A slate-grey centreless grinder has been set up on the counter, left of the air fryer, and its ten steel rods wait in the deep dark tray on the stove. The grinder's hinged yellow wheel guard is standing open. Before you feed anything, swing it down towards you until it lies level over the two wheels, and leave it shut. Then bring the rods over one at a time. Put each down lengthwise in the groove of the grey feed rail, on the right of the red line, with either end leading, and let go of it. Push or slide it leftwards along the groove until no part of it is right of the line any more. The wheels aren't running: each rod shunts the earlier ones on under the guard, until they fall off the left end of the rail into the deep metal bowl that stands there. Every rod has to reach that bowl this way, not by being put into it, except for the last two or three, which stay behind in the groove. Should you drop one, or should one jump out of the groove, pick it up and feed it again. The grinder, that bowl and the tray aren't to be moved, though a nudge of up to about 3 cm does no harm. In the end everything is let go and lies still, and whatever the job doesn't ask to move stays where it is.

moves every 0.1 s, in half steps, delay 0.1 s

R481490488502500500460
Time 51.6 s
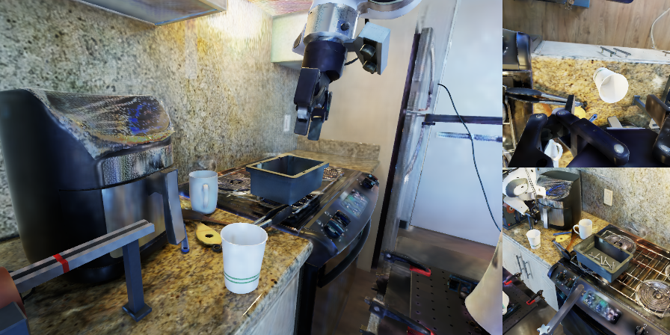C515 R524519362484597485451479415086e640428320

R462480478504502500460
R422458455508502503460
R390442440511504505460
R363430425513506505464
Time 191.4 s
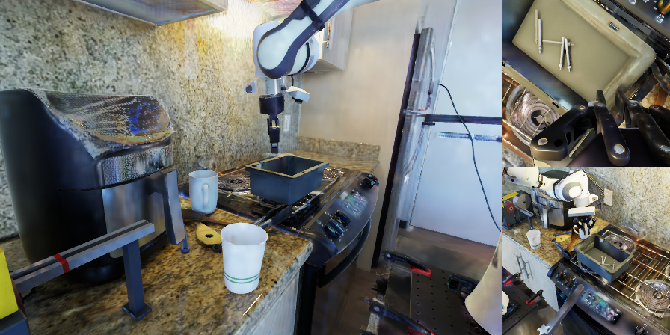C515 R521538447513598516499516401017e587431352

R503494579499484506500
R496492556499488506500
R488490535499490508500
R486488521499494508500
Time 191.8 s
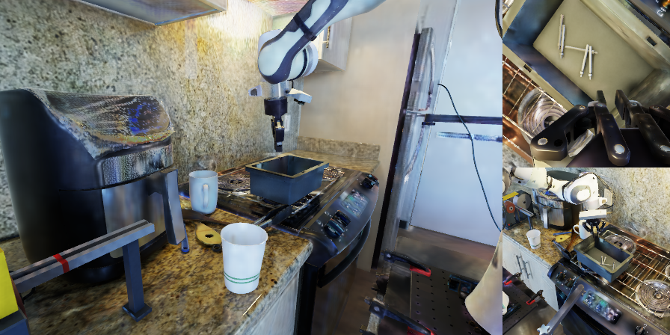C515 R523539456513598516504516401017e583433355

R487488513499494508500
R487488509499496508500
R489488507499496510500
R489488507499496510500
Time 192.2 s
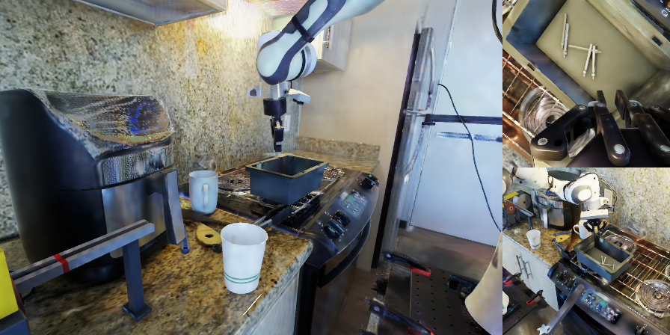C515 R523539457513598516505516401017e583434356

R491488507499496508500
R496490504
R498494500
R498496496
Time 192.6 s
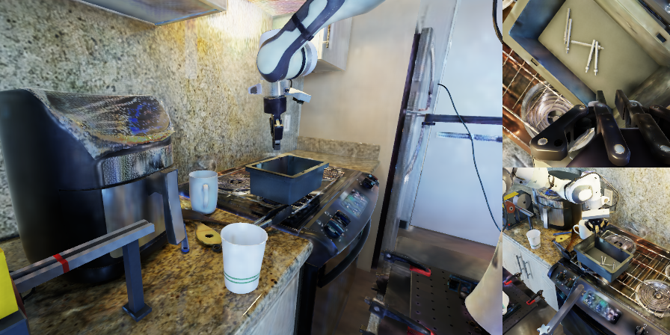C515 R522538458510598516506516401017e583434356

R499498494
R501498494
R501498492
R501498492
R501500494
R503500494
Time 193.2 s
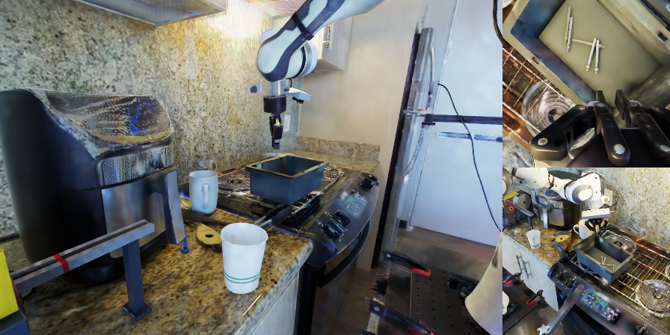C515 R521537458509598517506516401017e583434356

R505502494
R504502496
R504502496
hold
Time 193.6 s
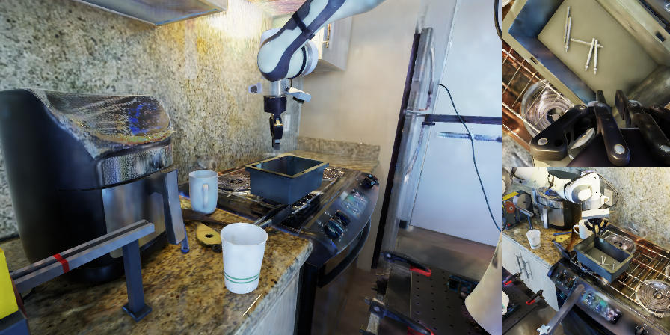C515 R521538457509598516506516401017e583434356

hold
hold
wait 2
R507526511
R516552518500502500500
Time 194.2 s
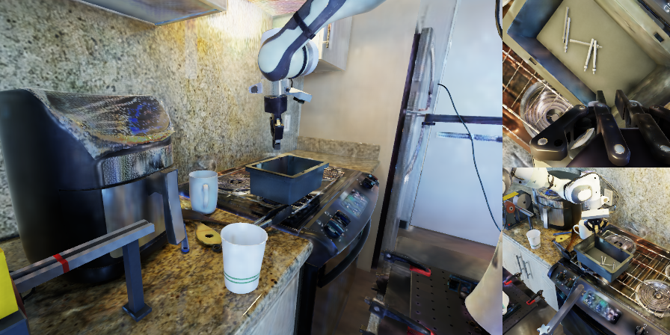C515 R522538457509598516506516401017e584434356

R525594525
R529626533500502498500
R522642535
R514644534
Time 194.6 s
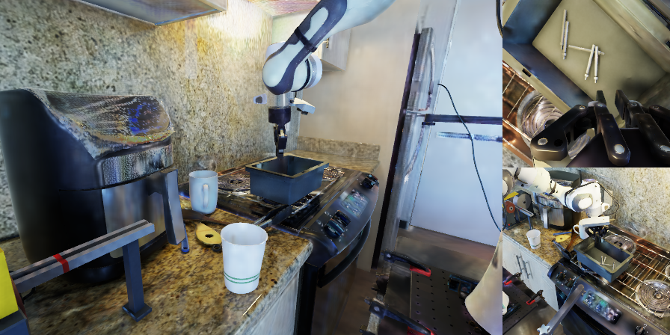C515 R527551460508598516504516401017e581436359

R505628531
R501608528
R497578524
R496552520
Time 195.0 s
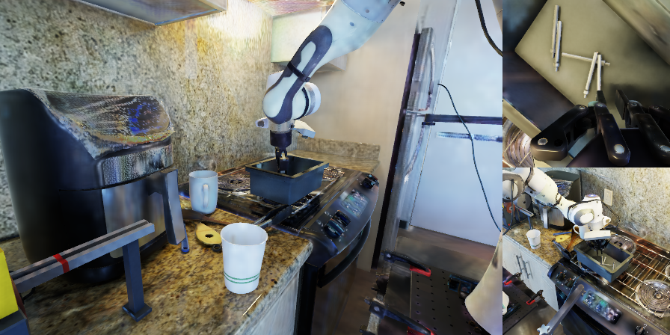C515 R529568462509598516504516401017e575441364

R494534519
R492526517
R494526519
R494528519
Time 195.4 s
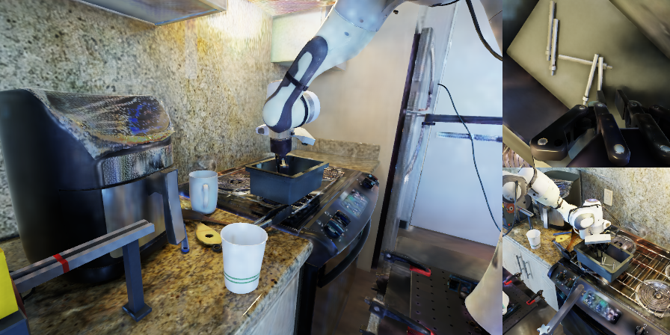C515 R529571462509598516504516401017e573444366

R494530519
R494532519
R494526517
R492520517
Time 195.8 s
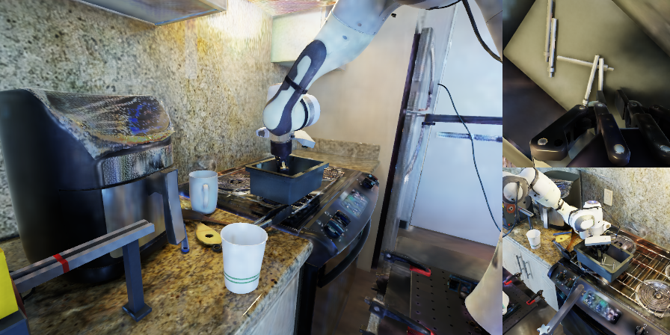C515 R529574463509598516504516401017e573444367

R492516517
R492512517
R492512517
R492512517
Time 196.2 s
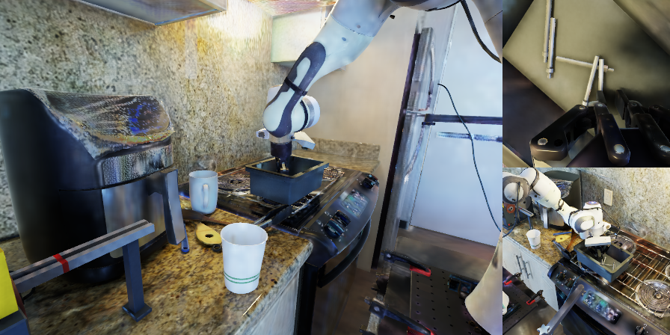C515 R529574463509598516504516401017e572445367

R492512515
R495510511
R497510506
R500504500
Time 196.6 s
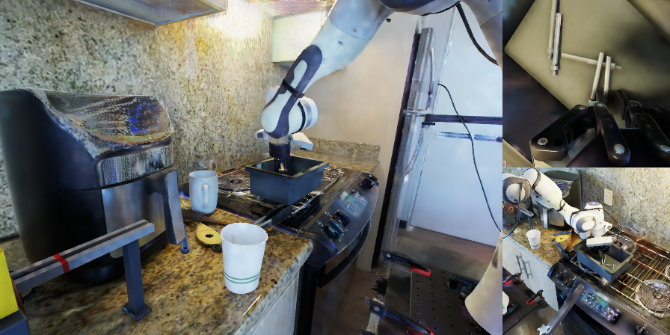C515 R528576465509598517505516401017e571447368

R500500500
hold
hold
hold
hold
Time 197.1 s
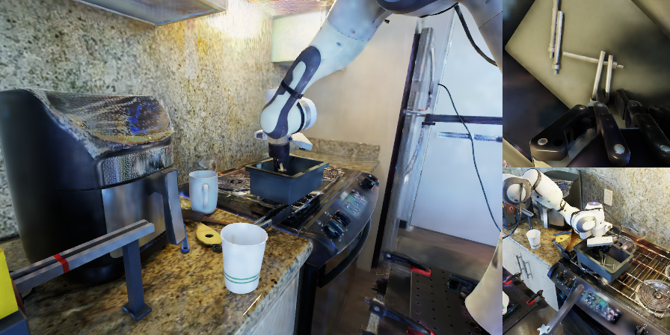C515 R528576465509598517505516401017e571447368

hold
R502500498500500500484
R502500498500500500484
R502500498500500500486
R503502494500500500494
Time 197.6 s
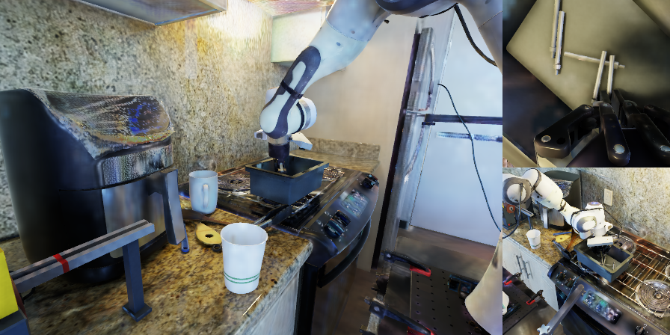C515 R528575466509598517505516401006e571447368

R501502494500500500495
R501502494500500500495
R501502494500500500495
R501502494
R501502494
R501502494
R501502494
R503482490
R504462484498502500495
R495420473
R488378462496502502495
R474336443491502505495
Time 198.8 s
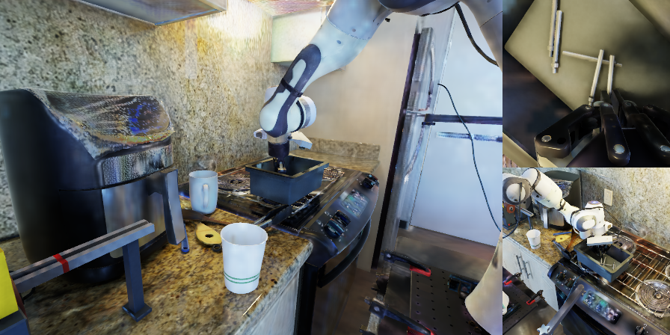C515 R526572463509598515505514401005e573444366

R470310428489500507495
R461324399489494507495
R453350376489486505495
R448396349492478501495
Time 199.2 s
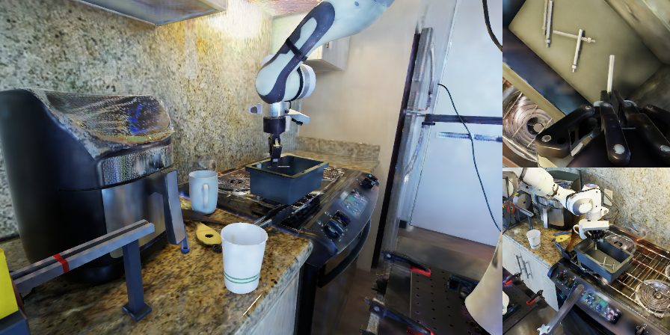C515 R518549451504600508509508401005e581436358

R446434333494472499495
R449458325498468498495
R451466326498466498495
R452464330498466500495
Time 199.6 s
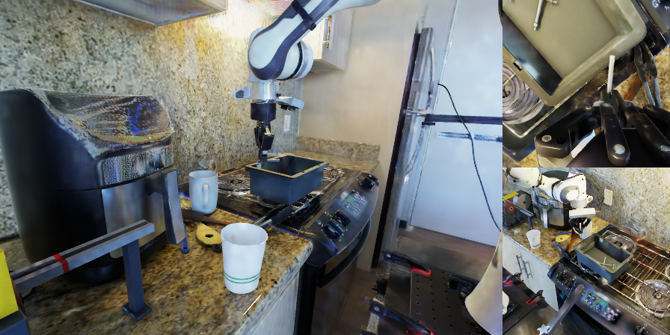C515 R506543424504600505526504404005e587430349

R454460334500466500495
R455458338500466500495
R453458338500464500495
R451460340500464500495
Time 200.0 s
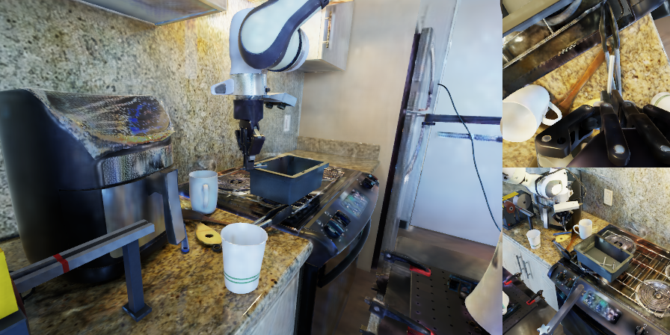C515 R495541397503600502545501411005e590428343

R449460344500464502495
R442464347500466502495
R436466350500466502495
R425472355500468502495
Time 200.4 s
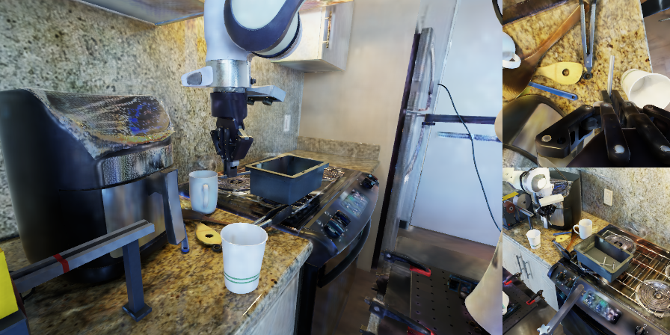C515 R486539370502600502562500422005e590427338

R411476358500470502495
R392484368498474502495
R375496374498476500495
R360506382498480500495
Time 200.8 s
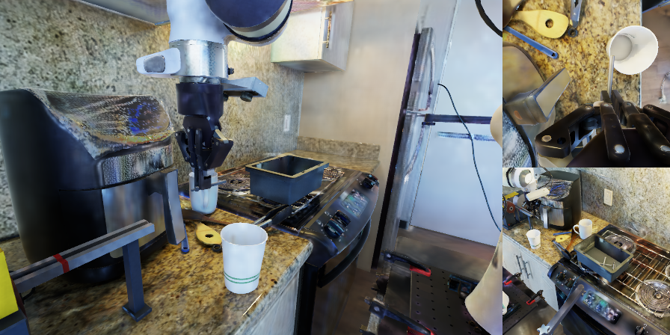C515 R474538346500600501575501434005e584429334

R349514387498482498495
R358518402498486498495
R370518417498488498495
R400516443
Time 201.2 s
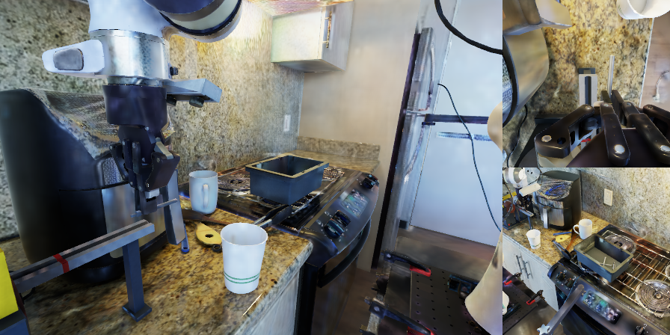C515 R456542328500600500583500444005e571436331

R423514464
R446508480
R459502489
R469498493500506500495
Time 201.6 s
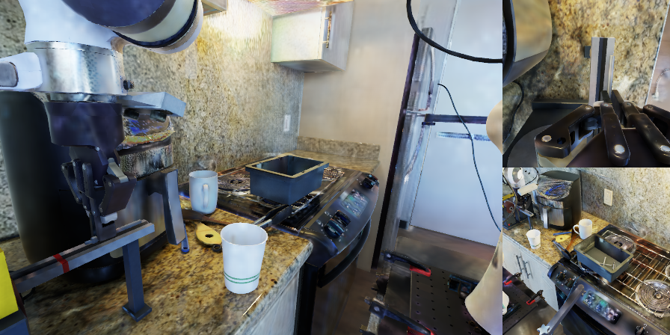C515 R449546322500600500584500446005e563442329

R474496495500506500495
R480492498502506500495
R482488502502506500495
R483486504502506500495
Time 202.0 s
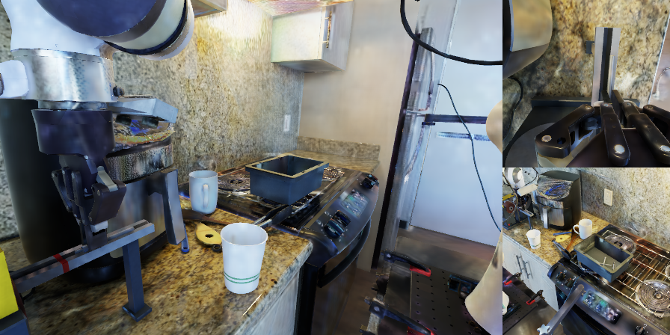C515 R447548321500600499584499446005e561444329

R485486506
R487486507
R487484507
R489486507
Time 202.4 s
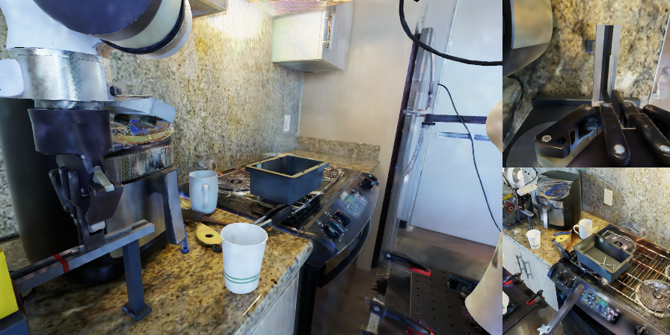C515 R446547320500600499583499445005e560444329

R493492507
R495496508
R499500506
R500502504
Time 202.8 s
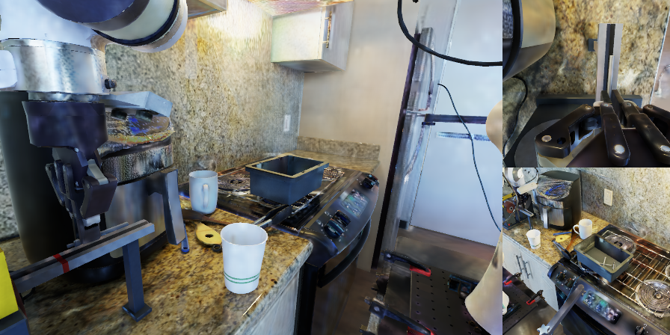C515 R445546321500600500582500443005e560444329

hold
hold
hold
hold
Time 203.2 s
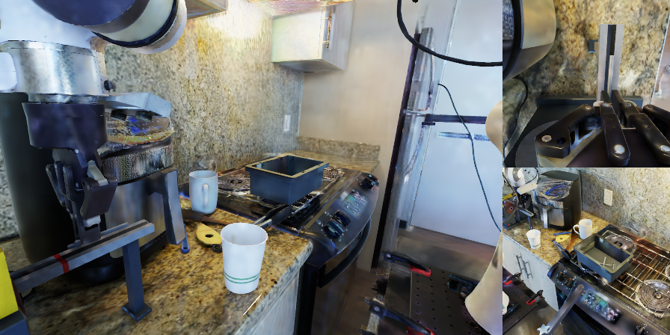C515 R445546321500600500582500443005e560445328

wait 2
R502506502
R502514502
R502514502500500502514
R502512502500500502512
R500508502500500502511
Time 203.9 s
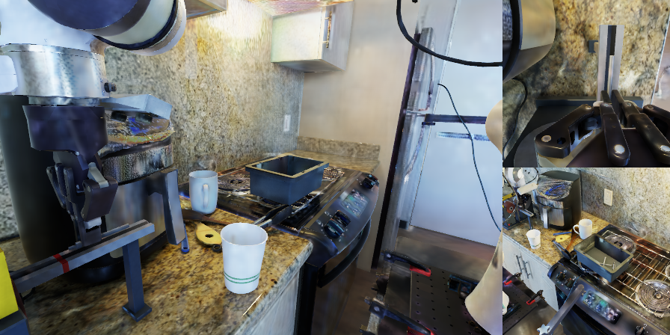C515 R445547321501600500582499443014e559445328

R500506500
R500506500
R500506500
R500506500
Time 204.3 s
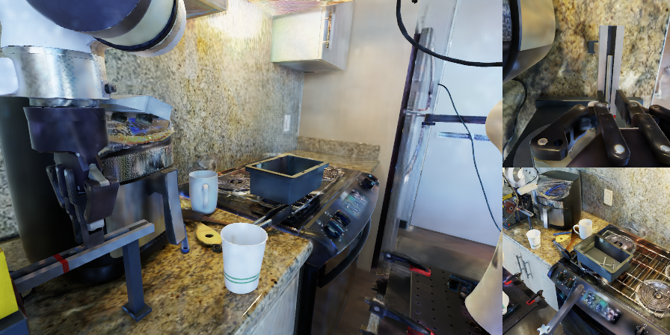C515 R445547321501600500582499443017e559445328

R500504500
hold
hold
hold
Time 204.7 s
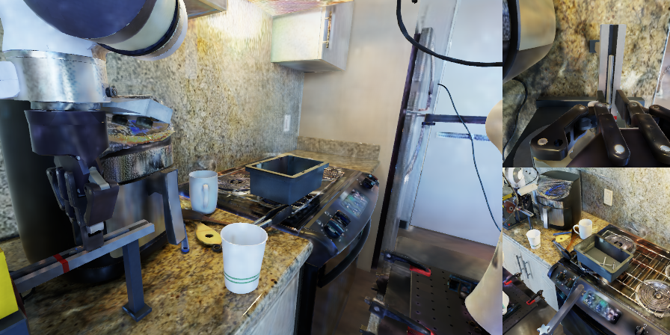C515 R445548321500600500582500443017e559445328

R504486502500500500539
R504476504500500500539
R518468522500526500537
R530464541502554498528
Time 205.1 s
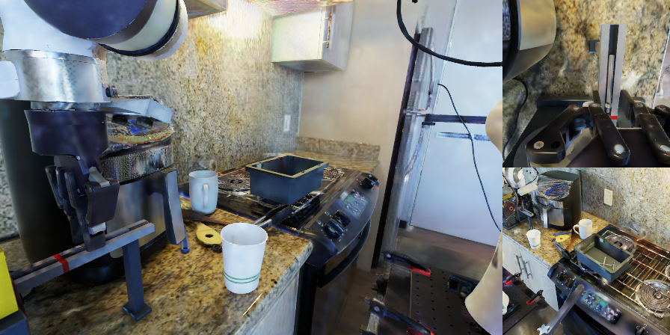C515 R445547322499600500581501441036e560444329

R551468566504592496520
R570474580504620496511
R583482584504640496500
R588486582504650498500
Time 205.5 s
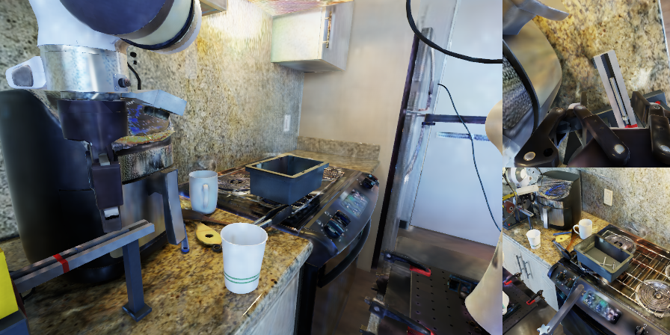C515 R450545334500600504539504408056e564441330

R579494567504650500500
R571500554504648504500
R553504532502622504500
R542506517500596504500
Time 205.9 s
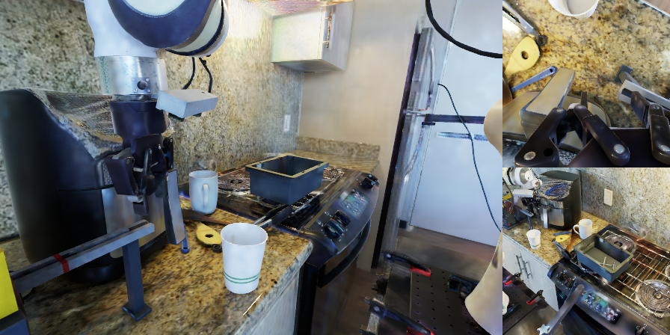C515 R459545347504600508467509406056e569437330

R526508499498558504500
R513508487496532502500
R504506478496516502500
R499504474496508502500
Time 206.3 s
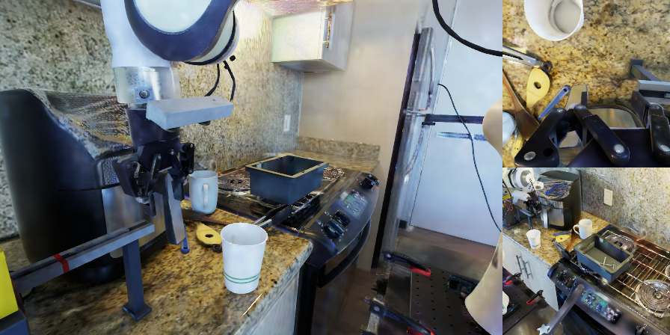C515 R462547348504600508446509417056e570436330

R495506473496504502500
R493508473
R491508475
R489510475
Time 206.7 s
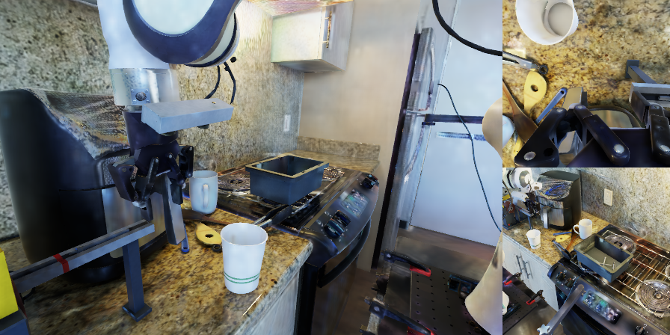C515 R461548346503600508445509417056e570437329

R487512474494502499500
R485512472494502499500
R484510476
R486506480
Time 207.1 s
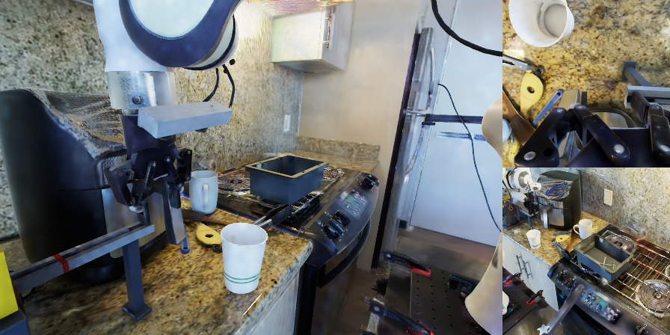C515 R461549344503600508445508417056e569437329

R486506482
R488506485
R488506485
R488506485
R489506487
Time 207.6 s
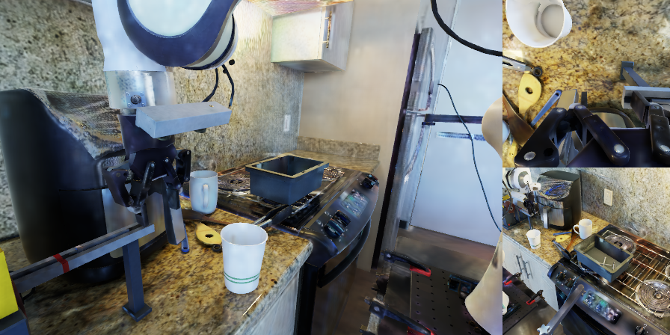C515 R460549343503600507444508417056e569437329

R491506489
R491506491
R493506493
R496504496
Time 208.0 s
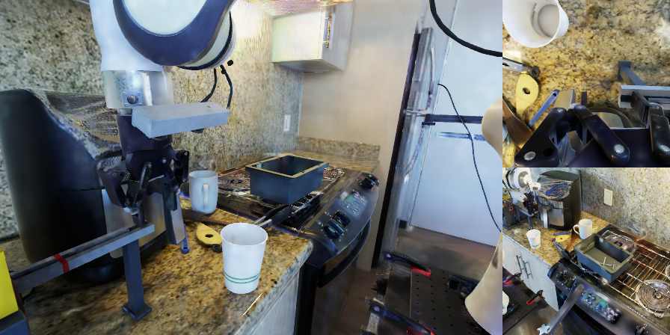C515 R459549342503600506444507418056e568437328

R497508494
R499514492498500496500
R496516483
R492514477
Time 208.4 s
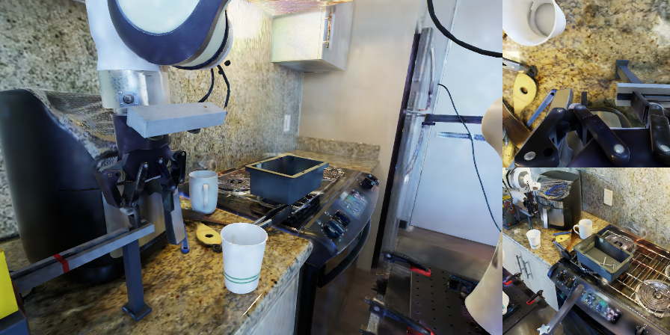C515 R458549342503600506443506418056e568438328

R491510473
R491512471
R491508469
R491510469
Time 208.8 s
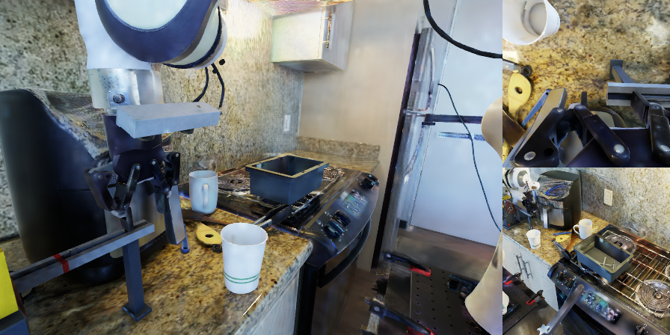C515 R456549338503600505444506417056e566439327

R491512469
R491506469
R491506469
R490508467
